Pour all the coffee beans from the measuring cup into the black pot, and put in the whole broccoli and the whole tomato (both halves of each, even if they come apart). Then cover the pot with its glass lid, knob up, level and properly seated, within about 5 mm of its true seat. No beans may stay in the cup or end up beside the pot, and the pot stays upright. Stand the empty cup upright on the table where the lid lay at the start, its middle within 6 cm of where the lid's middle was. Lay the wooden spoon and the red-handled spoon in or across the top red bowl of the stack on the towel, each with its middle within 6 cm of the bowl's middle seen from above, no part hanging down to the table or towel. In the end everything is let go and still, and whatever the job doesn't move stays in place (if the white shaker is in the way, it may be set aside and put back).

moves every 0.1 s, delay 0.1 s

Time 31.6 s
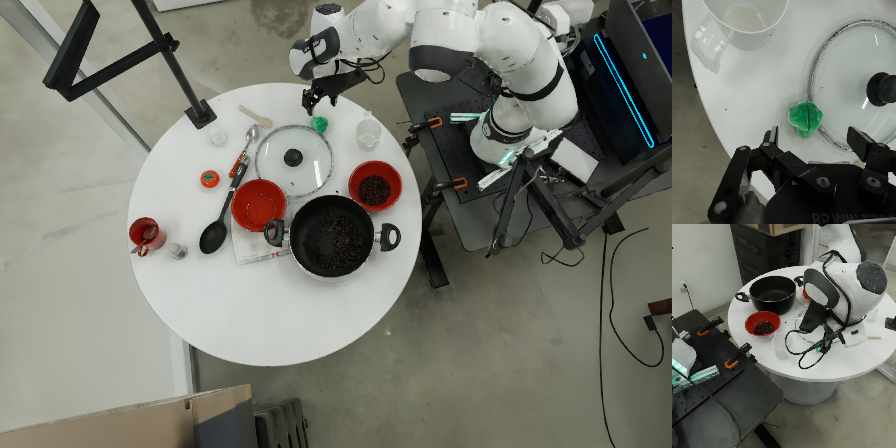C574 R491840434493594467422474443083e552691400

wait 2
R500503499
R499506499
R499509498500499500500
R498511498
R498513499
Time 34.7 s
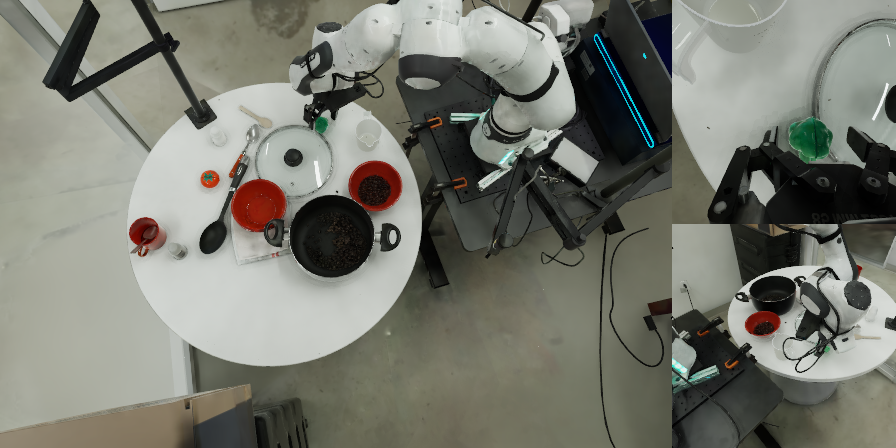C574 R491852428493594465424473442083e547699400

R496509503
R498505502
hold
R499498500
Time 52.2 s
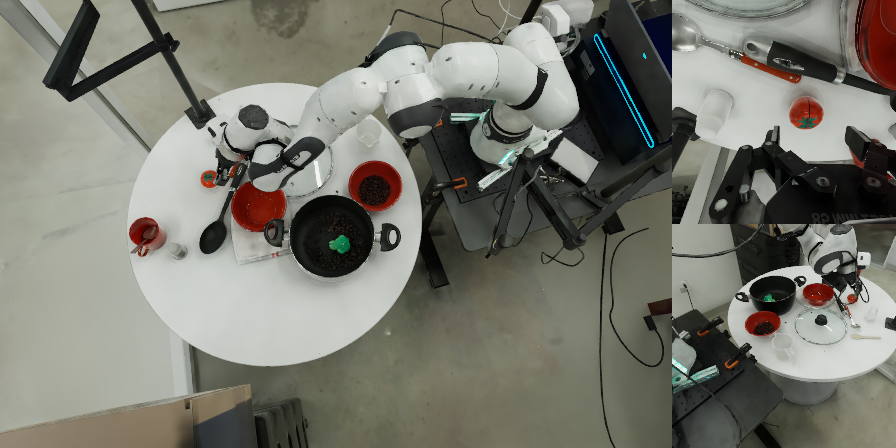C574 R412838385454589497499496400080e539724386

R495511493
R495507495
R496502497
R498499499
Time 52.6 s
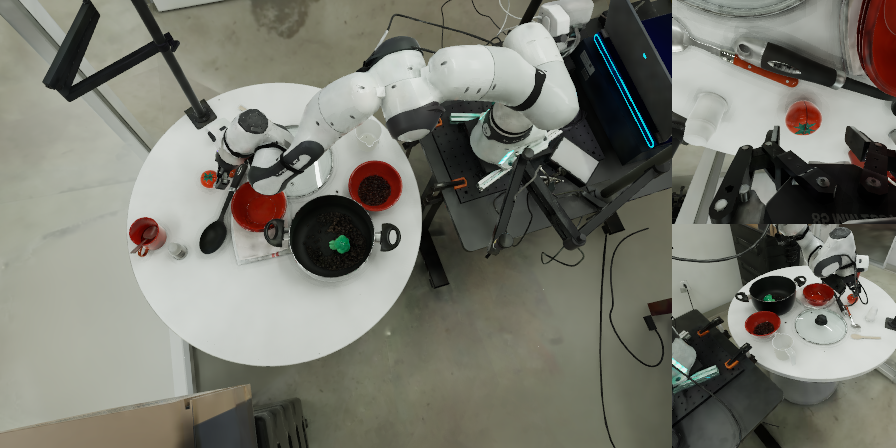C574 R411841383454589496500496400080e538727386

R499497500
R501497501
R502498501
R503499502
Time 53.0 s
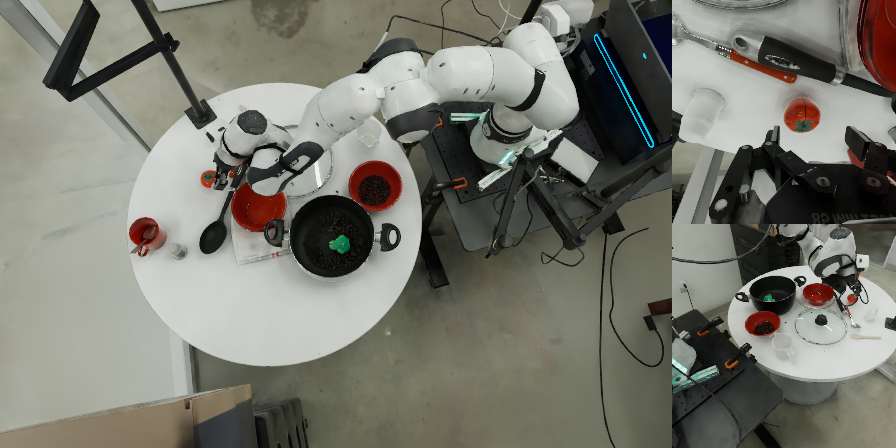C574 R410841383453588496501495400080e538728386

R503500502
R503499501
R503499501
R503499501
R502499500
R502499500
R502498500
R502498500
R502498500
R502499500
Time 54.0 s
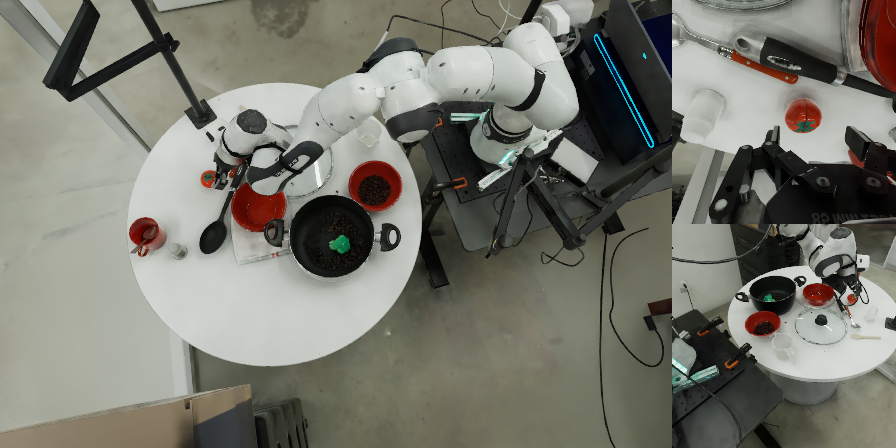C574 R410841383454588496501496400080e538728386

R503500500
R503500500
R502500500
hold
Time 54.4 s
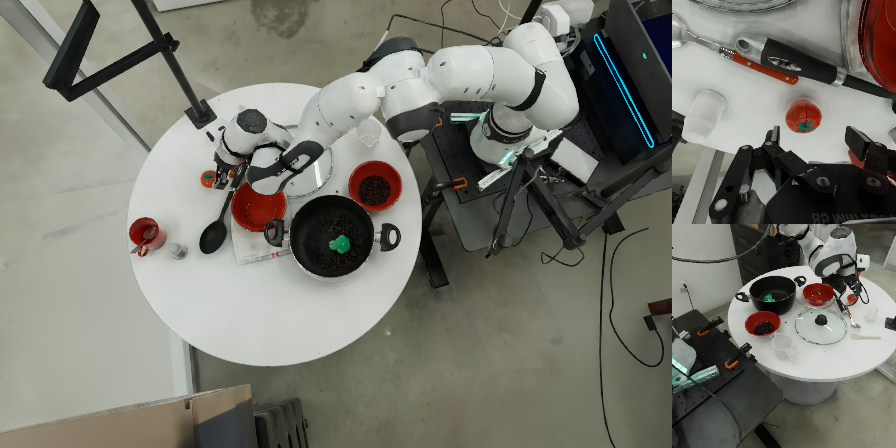C574 R410841384454589496501496400080e538728386

hold
hold
hold
hold
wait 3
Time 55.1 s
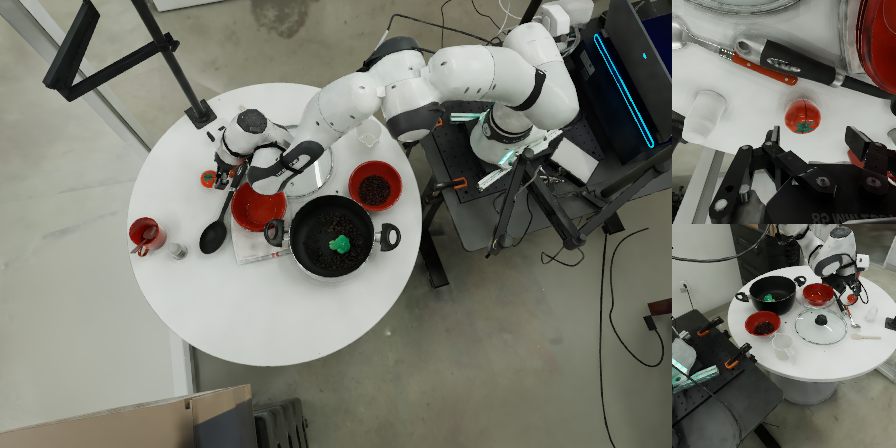C574 R411841383454589496501496400080e538727386

hold
R497503500500500502500
R495505500500500503500
R493507500500500505500
R492510500500500506500
R490512500499500507500
R491513500499500506500
R489513501499500506500
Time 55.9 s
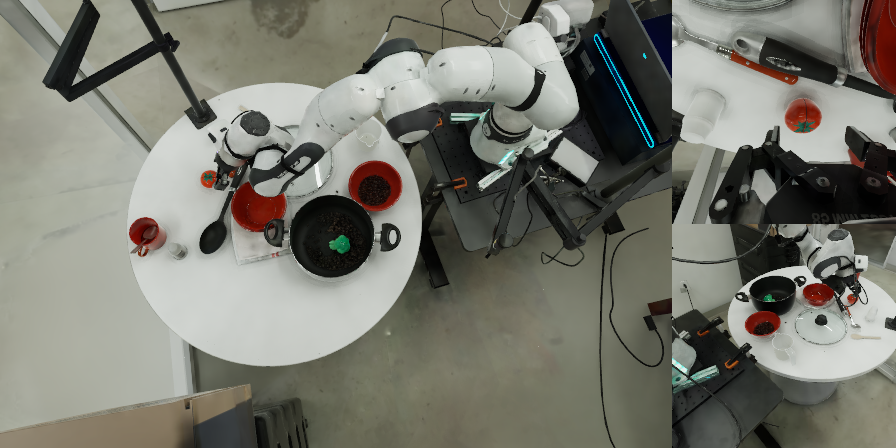C574 R410842383451587496501496400080e538728386

R487512502499500505500
R485512501498500505500
R483512501498500505500
R482512501498500506500
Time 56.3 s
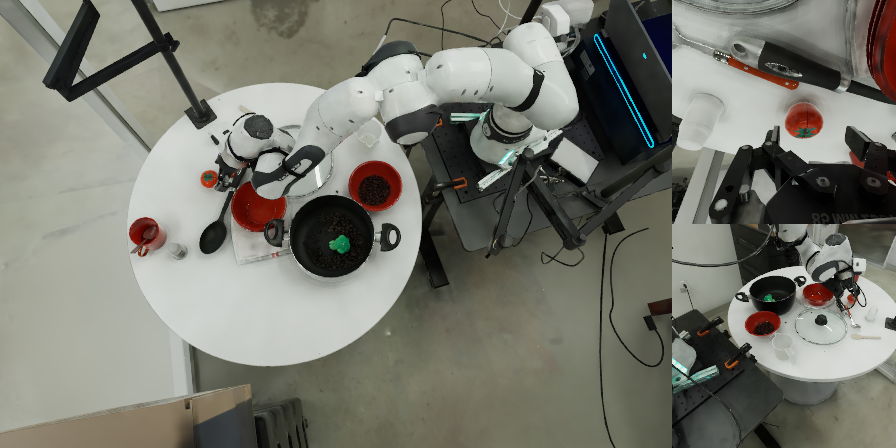C574 R410844383450586497501497400080e538731386

R481513501498500506500
R481513501498500506500
R483511501498500505500
R483511501499500505500
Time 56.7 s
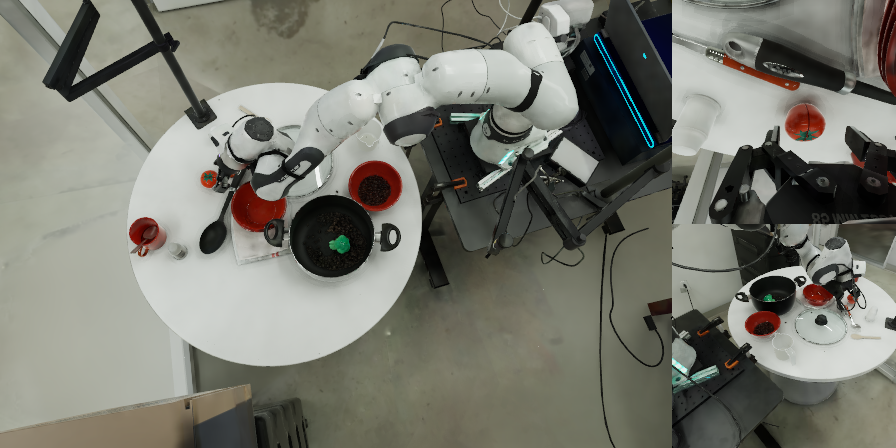C574 R408846383448585497500496400080e537734386

R483511501499500504500
R482512500499500504500
R482513501499500504500
R483514502499500503500
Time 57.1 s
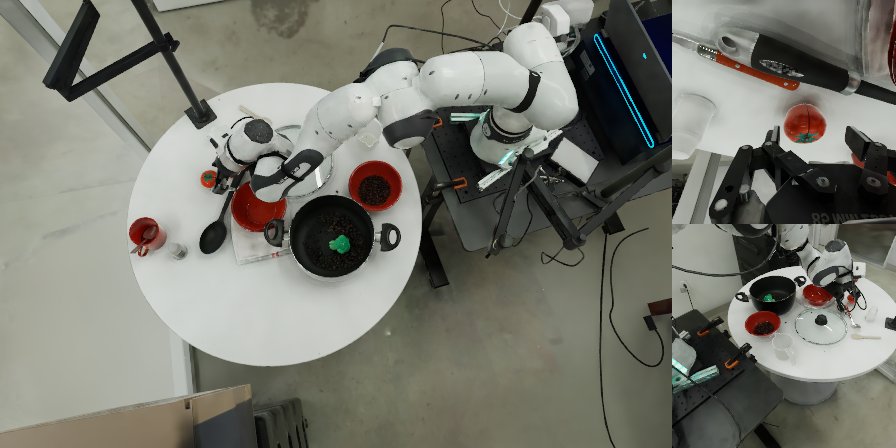C574 R407848383447585496501496400080e537738387

R484513502498500503500
R484513503
R484514502
R485513502
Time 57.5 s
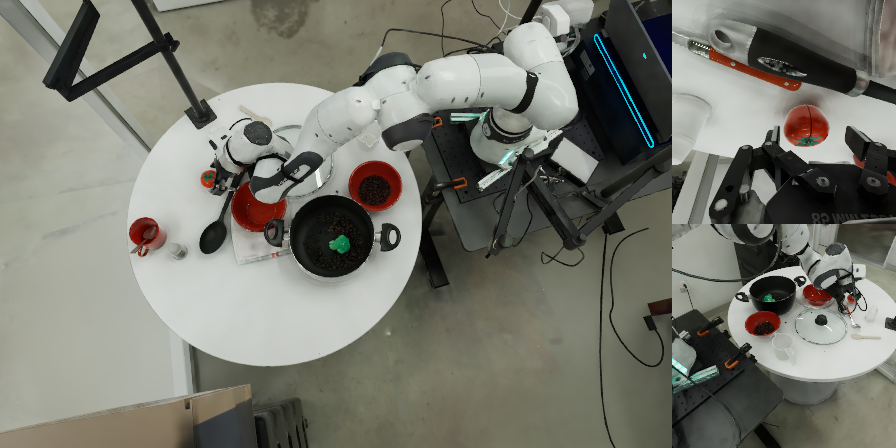C574 R405850383446584496501496400080e537742387

R487511501
R489509502
R490507502
R491506502
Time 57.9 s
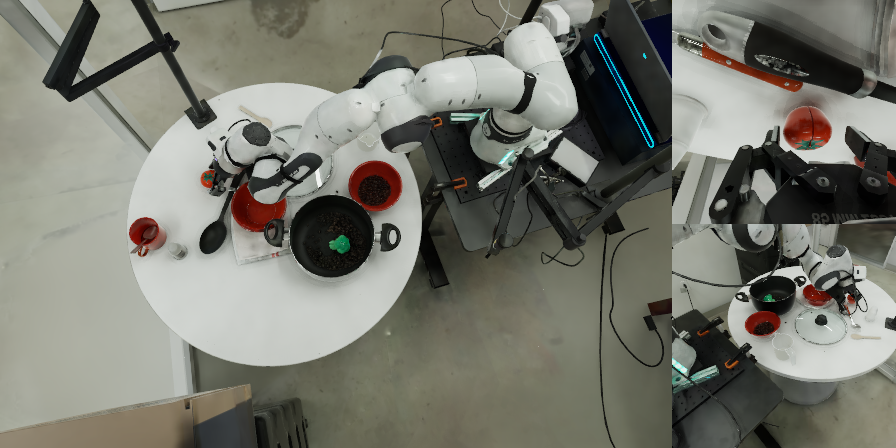C574 R403852382445584496502496400080e537746388

R492506503
R492503502
R491498500
R490493497
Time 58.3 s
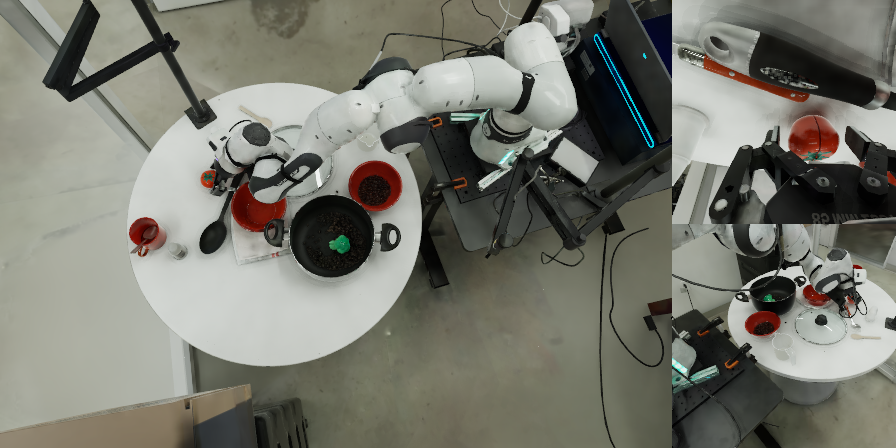C574 R404855384446584496501496400080e537749389

R492491496
R495492496
R498496498
hold
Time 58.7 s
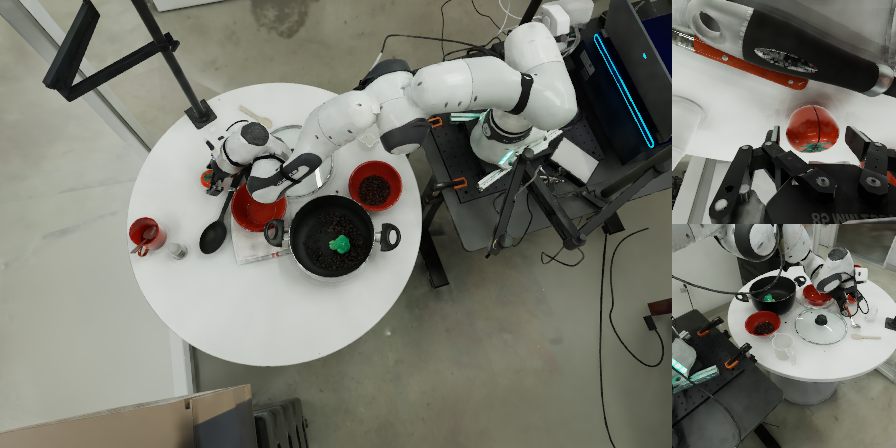C574 R401853383444583495501495400080e537750389

R502501500
R503502500
R502501500
R502501500
R502500500
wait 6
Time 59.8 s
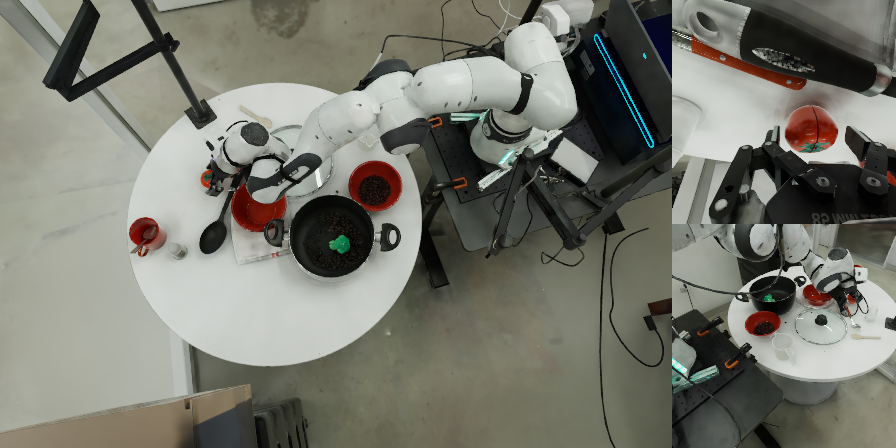C574 R401854383444583495501495400080e537751389

hold
hold
hold
R500498500501500500460
R500498500501500500460
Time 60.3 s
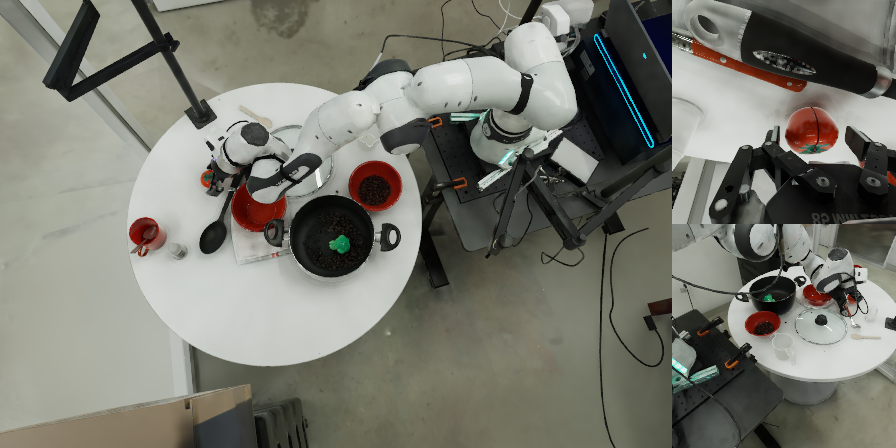C574 R401854383445583495501495400078e537750389

R500499500501500500460
R501499500501500500460
R501500500501500500460
R501500500501500500460
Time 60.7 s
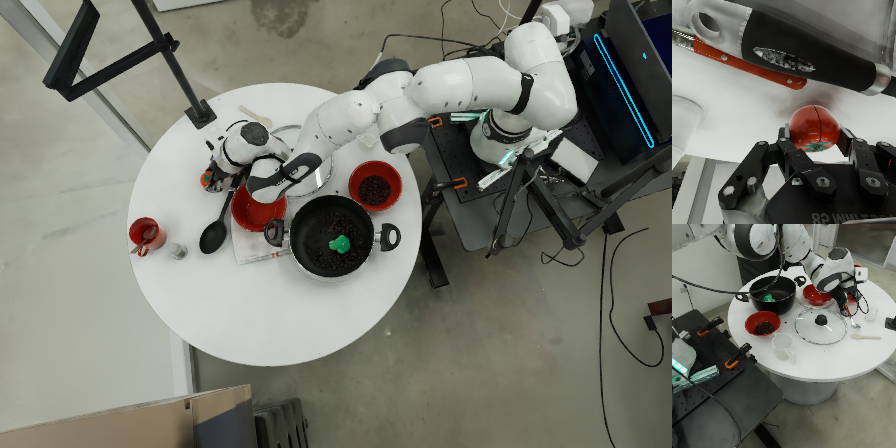C574 R401853383445583495501495400055e537750389

R500500500500500500460
R500500500500500500460
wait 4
R508487500
R516473500500501499490
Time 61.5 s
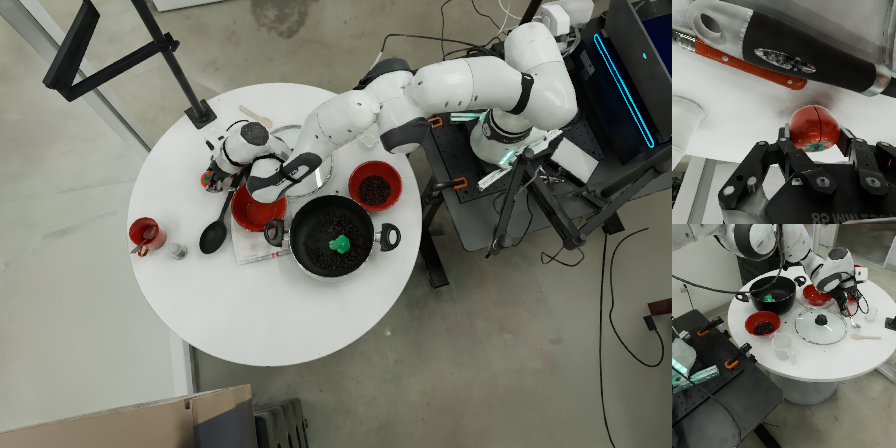C574 R401853383445583495501495400055e537748389

R523452497499504496490
R529435493498507493490
R533424489497510490490
R539421487496513487490
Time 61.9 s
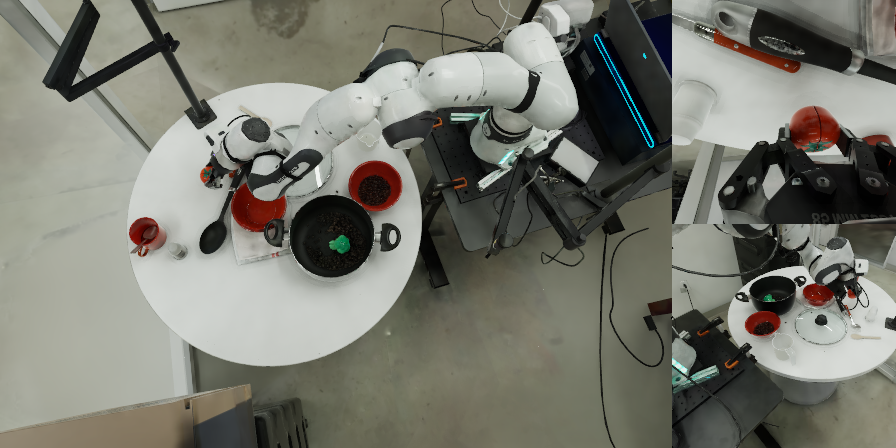C574 R404839382446584498496496400055e539732384

R551430482495515485490
R560440478494516485490
R564462475494515486490
R563480474495513488490
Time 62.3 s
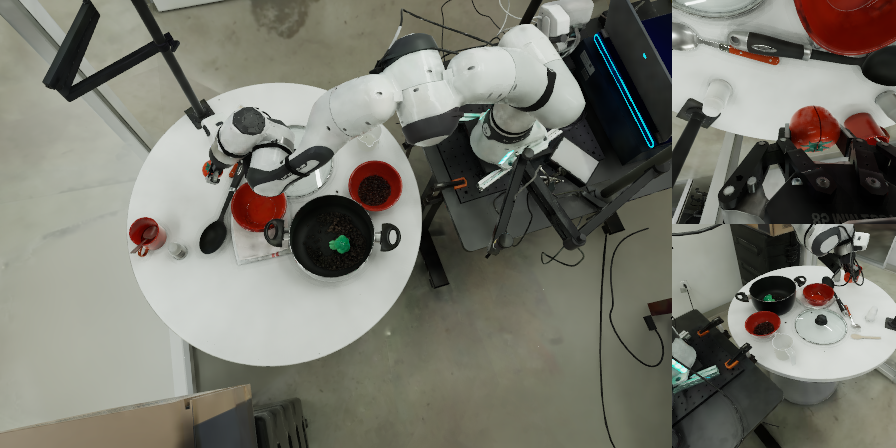C574 R414820378455589502483494402055e545713377

R560492475495511489490
R544498482496508492490
R540499481497507493490
R539498480497507493490
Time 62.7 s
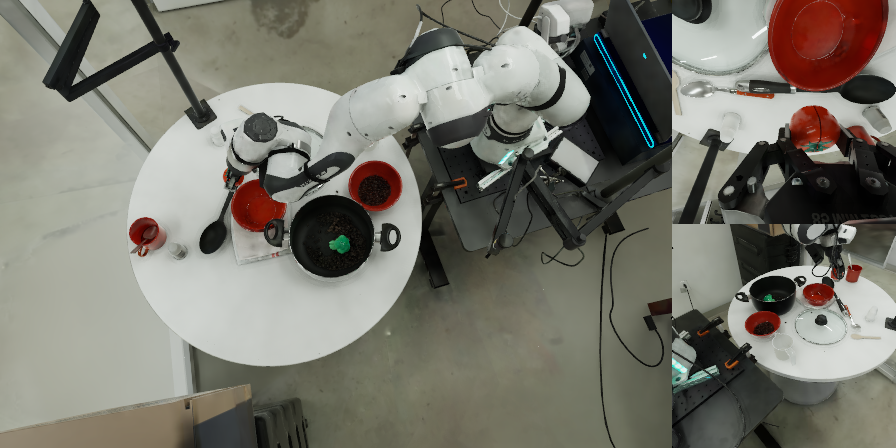C574 R431817371464593504471493405055e554700370

R543497475496507492490
R534496477497505494490
R535495476497505494490
R536495476497506494490
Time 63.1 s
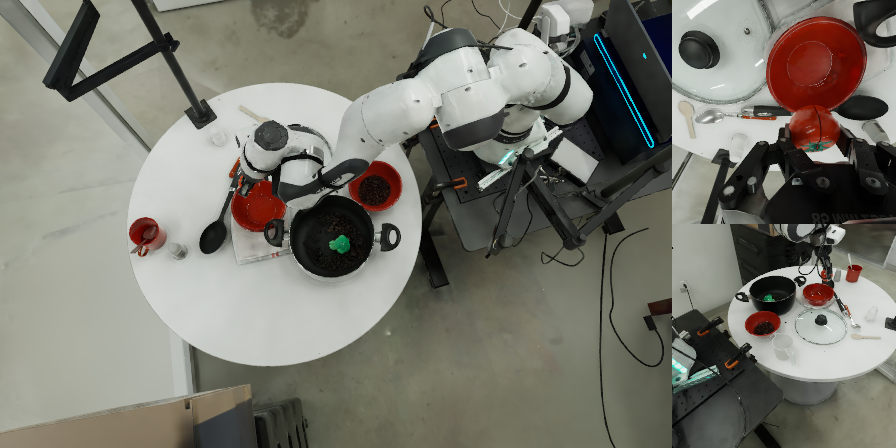C574 R441817367469595505465493407055e559696366

R540496474497507493490
R532495477497505494490
R533494476497505494490
R535494476497506494490
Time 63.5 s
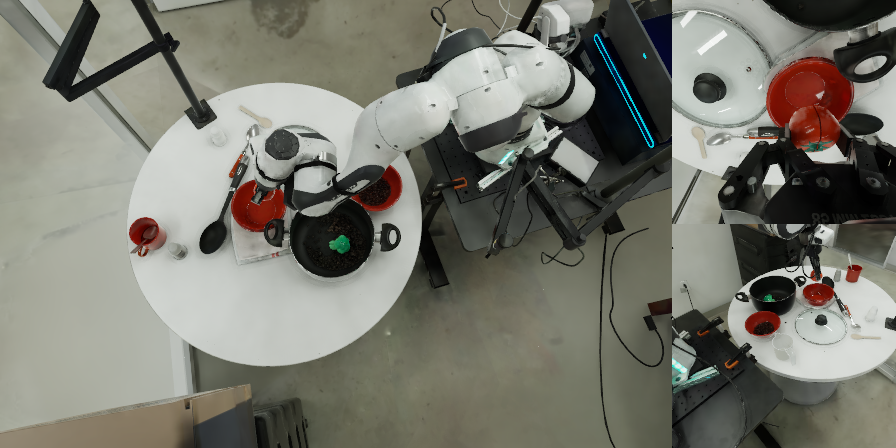C574 R452818361475597505458494409055e565692364

R539494474497507493490
R530494477497505495490
R531493476497505495490
R533493476498506494490
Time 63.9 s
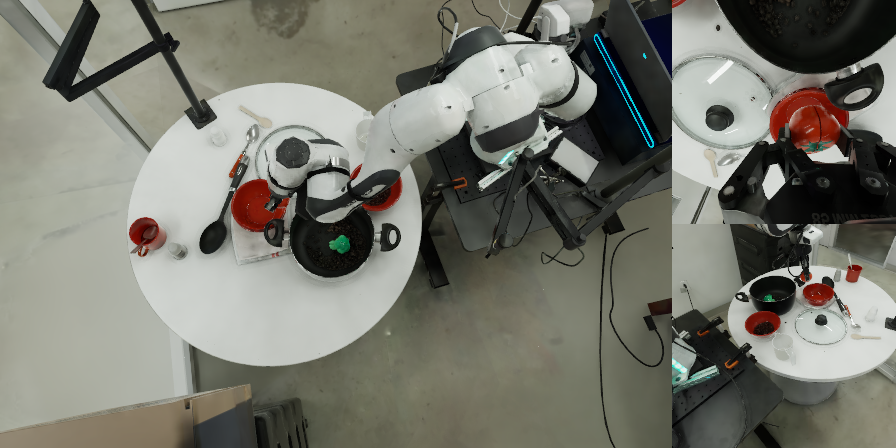C574 R462818356481598504452494413055e570688362

R538493474498507493490
R529493477498505495490
R530497476497505495490
R531501476497506494490
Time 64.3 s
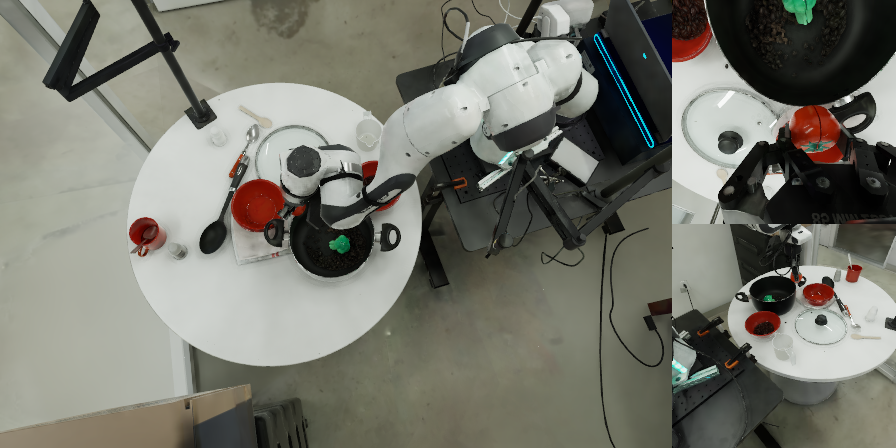C574 R473818351486599504445496416055e575685360

R535505475497507493490
R525503478497505495490
R520512477497505495490
R518521478496506494490
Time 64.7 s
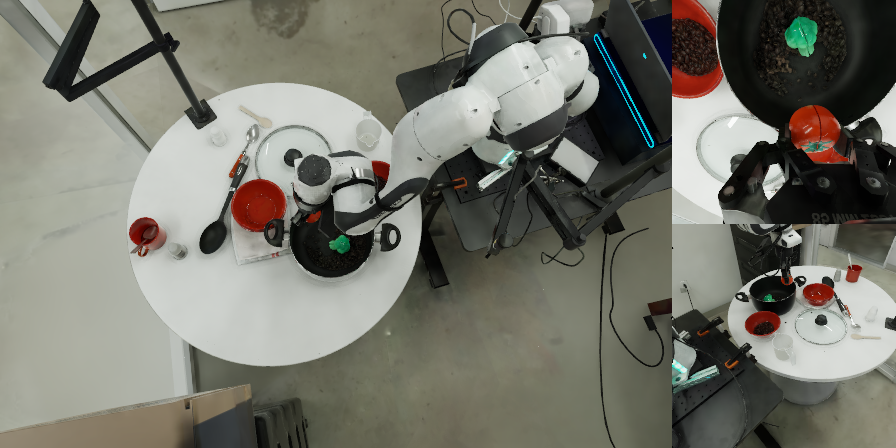C574 R484821346493600504439499420055e578683359

R518530477496507494490
R509525480497506495490
R503533483497505496490
R498538484497504497490
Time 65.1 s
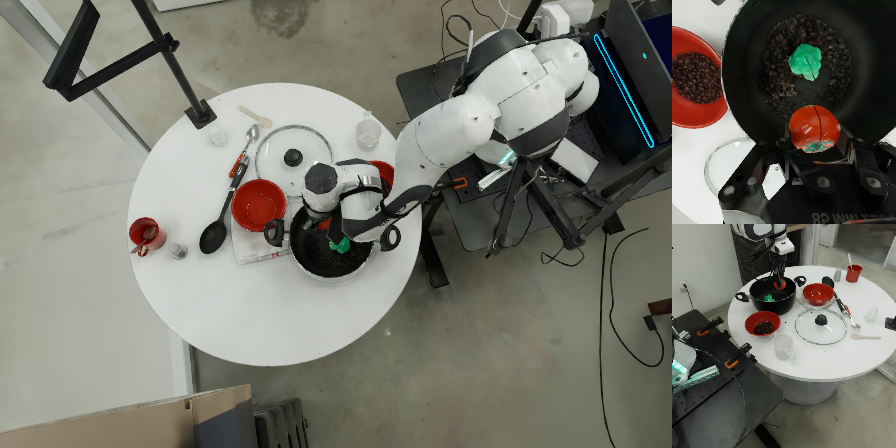C574 R492828343499600503435501424055e578685358

R493534485497503498490
R487535486
R483533486
R482531485497499502490
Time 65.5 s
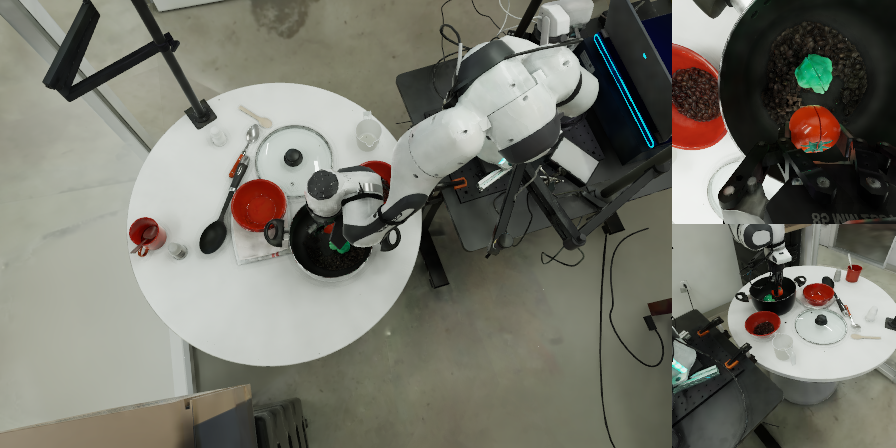C574 R495836343502600503432503427055e575689355

R481529485497499502490
R482526485497498502490
R482522485497498501490
R482519485497498501490
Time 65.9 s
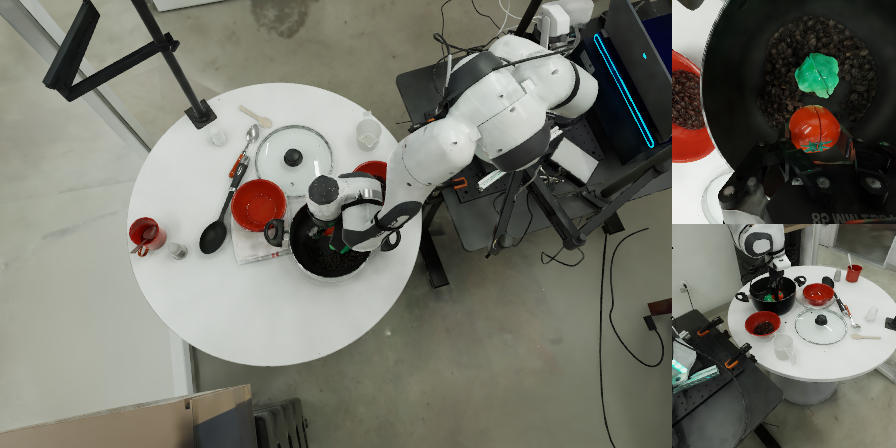C574 R495843343502600503432504427055e573693354

R482517485496498501490
R482517486496498502490
R482517486496498502490
R483516486496498502490
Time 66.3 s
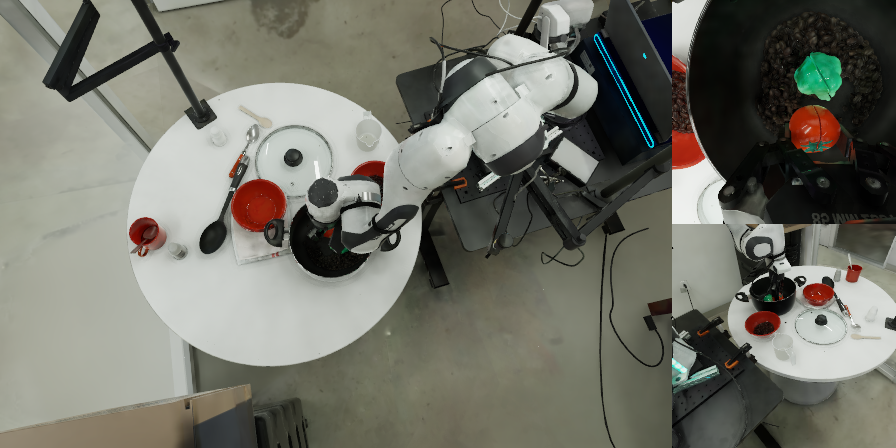C574 R495846343502600503432503427055e571696353

R483513486497498501490
R484510486497498501490
R484508485497498501490
R484507486496498501490
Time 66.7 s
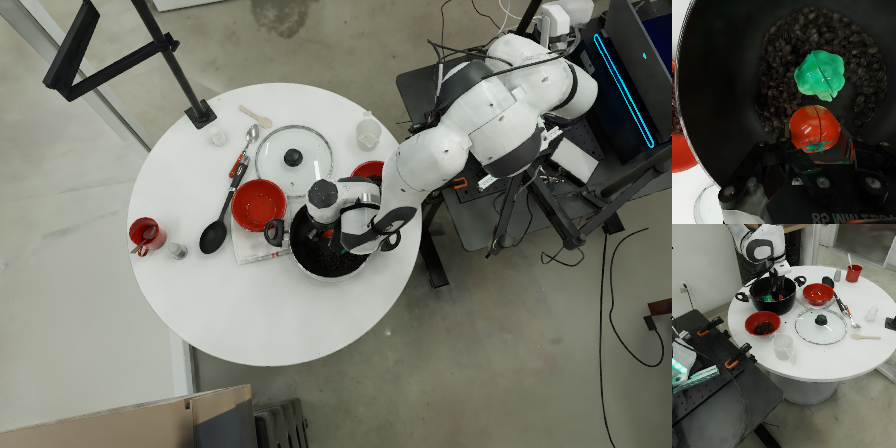C574 R494848343501600503432504427055e570697352

R485507486496498501490
R486506488497499501490
R488504491
R492502493
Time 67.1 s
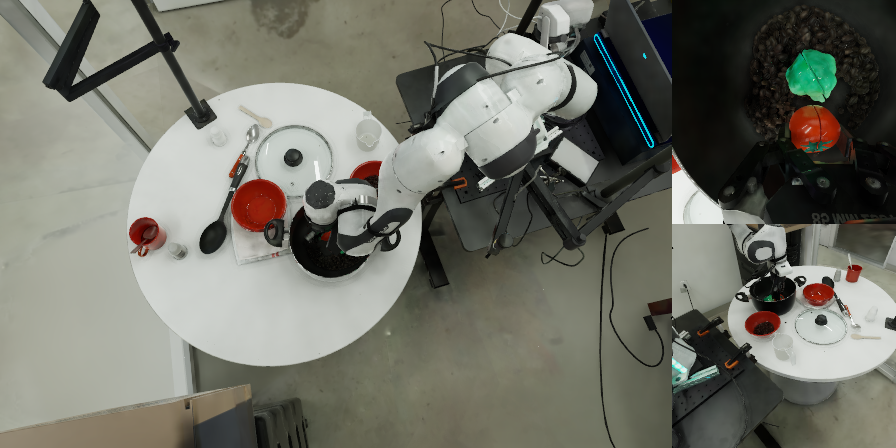C574 R492850341501600501432501426055e568699352

R496500495
R500499497
R501498499
R502498501
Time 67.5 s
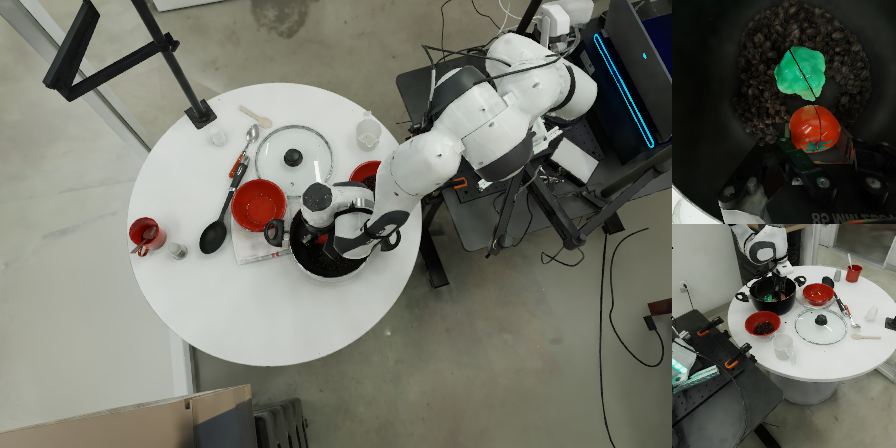C574 R490850339500600500433500426055e568700352

R502498501
R502498501
R502498501
R502498501
R502498501
R502498501
R502498501
R502498501
R502498501
R502498501
R502498501
R502498501
R502498501
R502498501
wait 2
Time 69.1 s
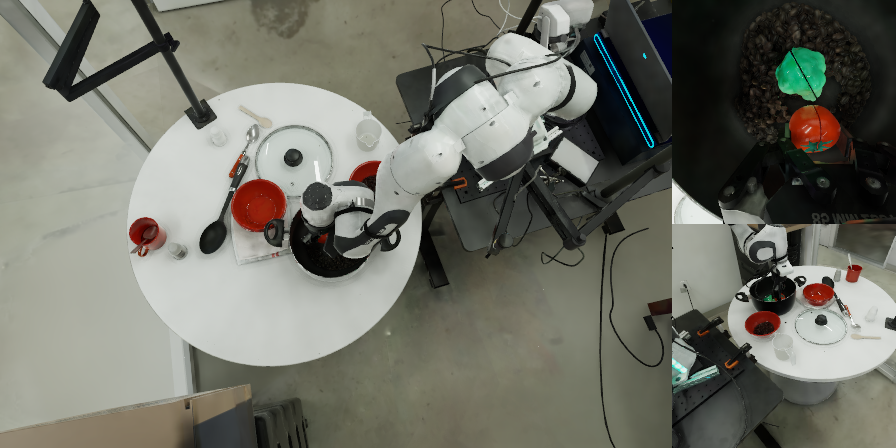C574 R491850340501600500432501426055e568700352

hold
hold
hold
R500501500500499500515
R500501500500499500515
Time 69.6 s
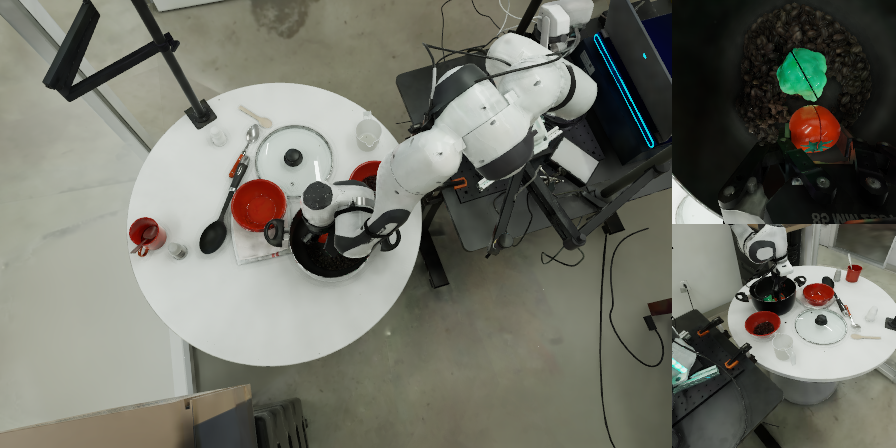C574 R491850340501600500432501426055e568700352

R500501500500499500515
R500501500500499500509
hold
hold
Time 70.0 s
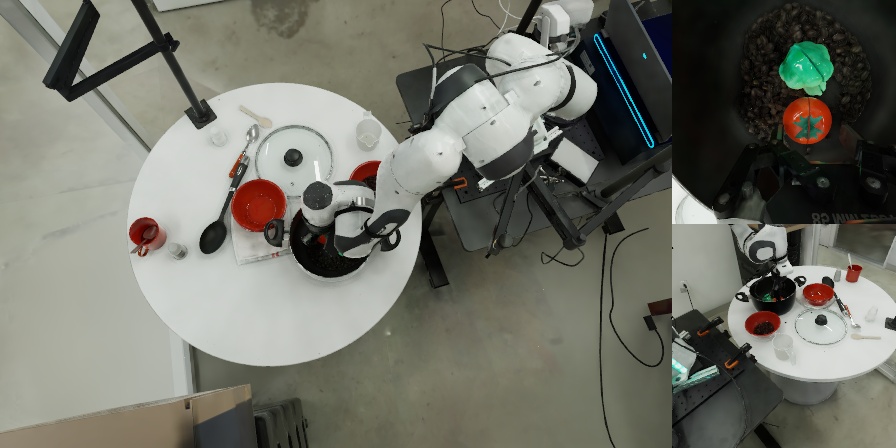C574 R491850340501600500432501426070e568700352

hold
hold
hold
hold
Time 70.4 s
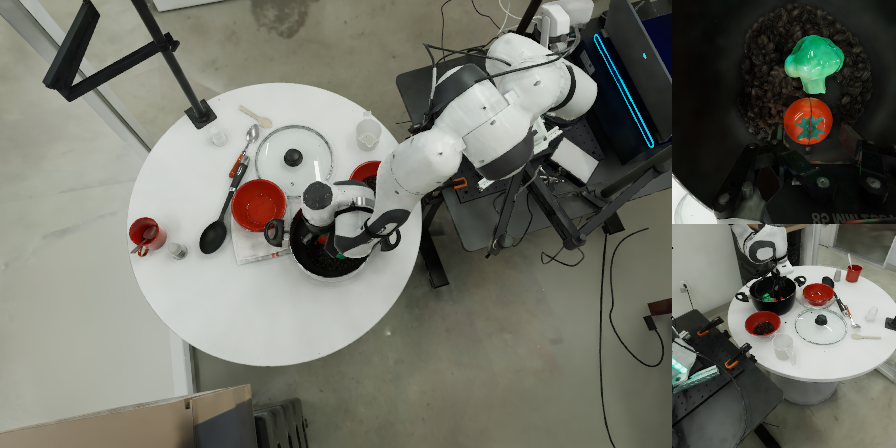C574 R491850340501600500433501426070e568699352

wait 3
R499485499
R499468499
R500445500
R502426500
R503416504
R505413508
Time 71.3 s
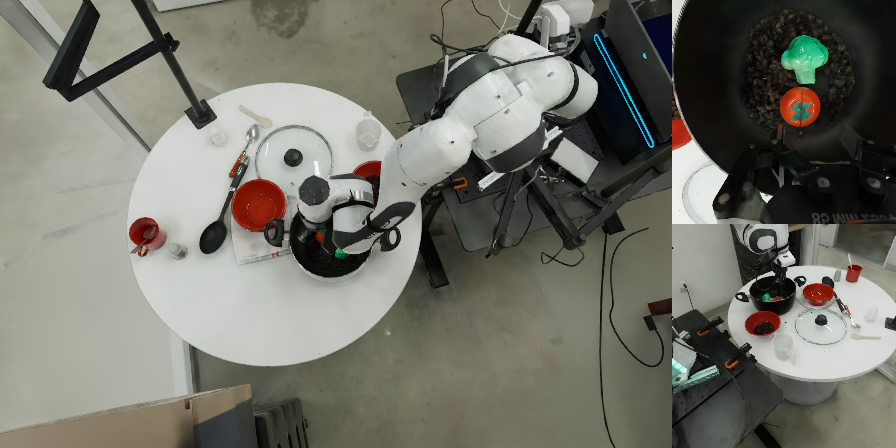C574 R488834339500600500435500424070e573691356

R502441523
R498470535500503499500
R494495545501503499500
R493506538
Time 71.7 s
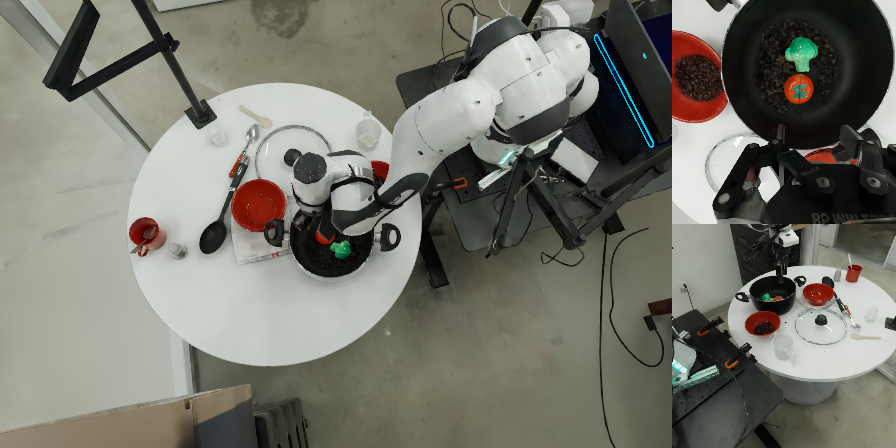C574 R487819346501600499433499426070e578681363

R489511538
R484513537
R480516540
R482515532
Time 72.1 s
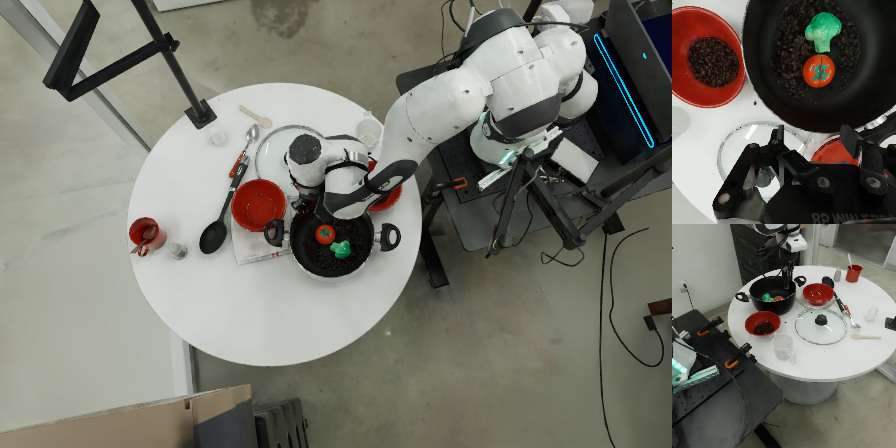C574 R486821357502600500433501426070e575681365

R479516533
R477517532
R474519536500500503500
R475517529500500503500
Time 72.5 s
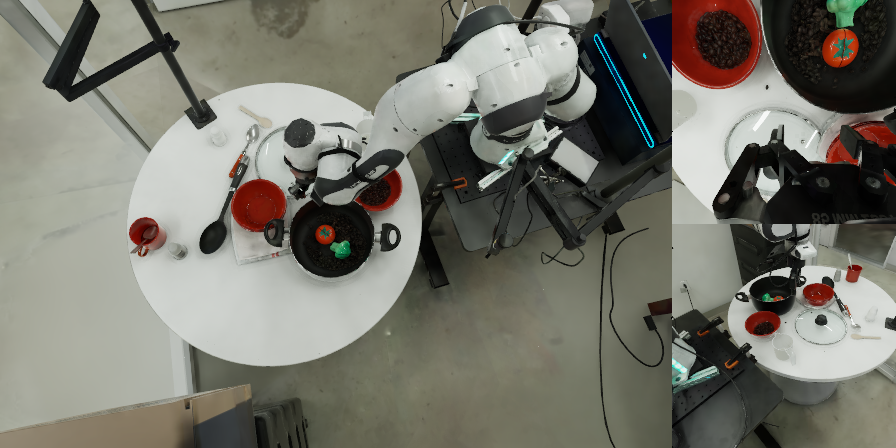C574 R483825370503600500433502426070e570683368

R473518531500500503500
R472518532500500503500
R471520536
R473517530
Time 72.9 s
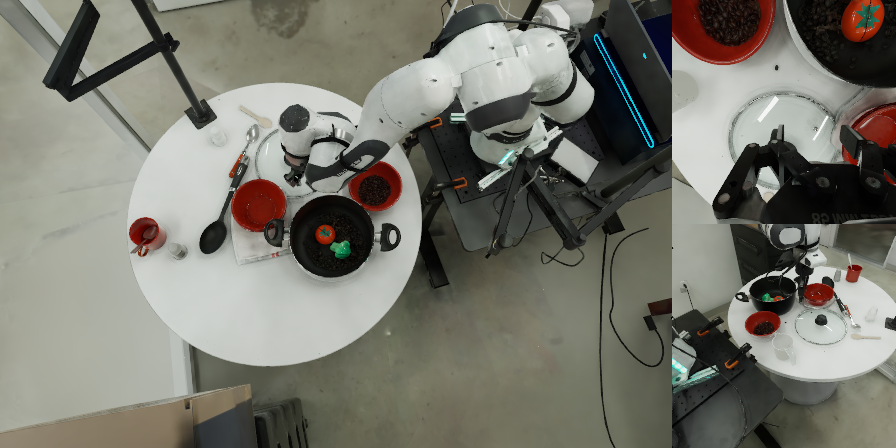C574 R479829380503600500433502426070e565686371

R473518531
R473517528
R474517527
R475516525
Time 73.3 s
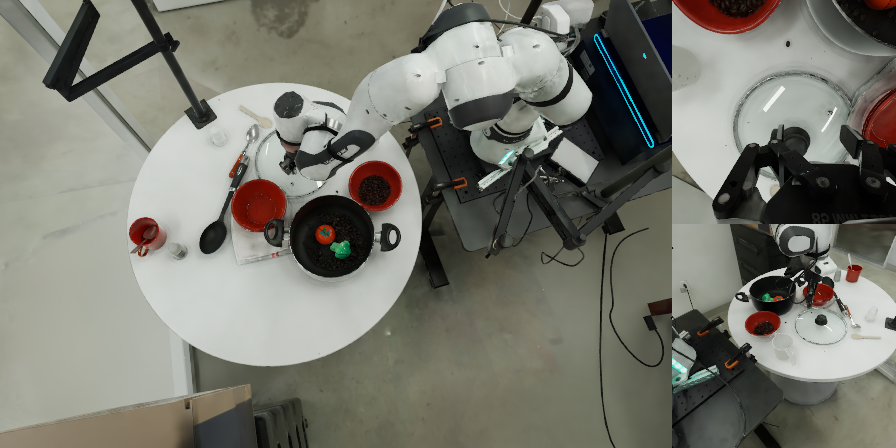C574 R476832389503600500433502426070e561689374

R477514520
R479513516
R480511512
R481510510
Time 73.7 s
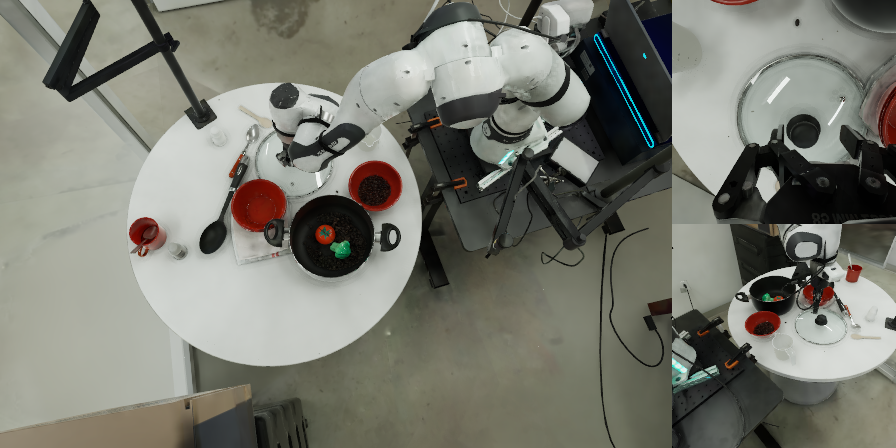C574 R474835396503600500433502426070e558692376

R482510509
R483509509
R484509509
R484509509
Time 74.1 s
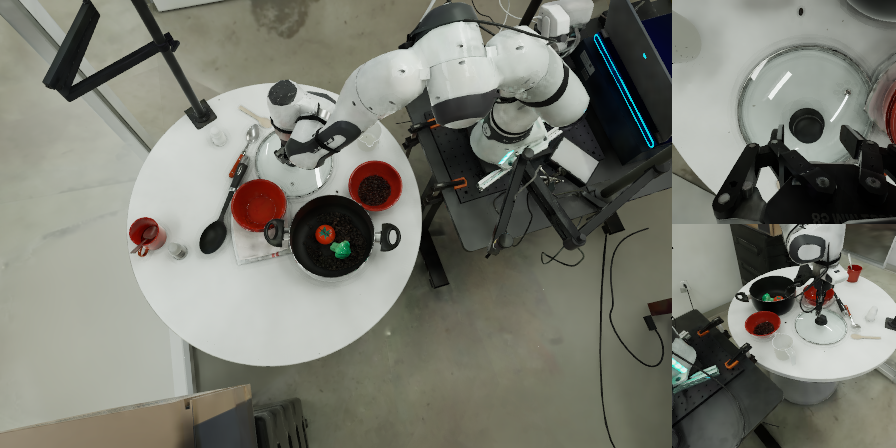C574 R472836399503600501433502425070e556693377

R485508506
R486507503
R487507501
R487506500
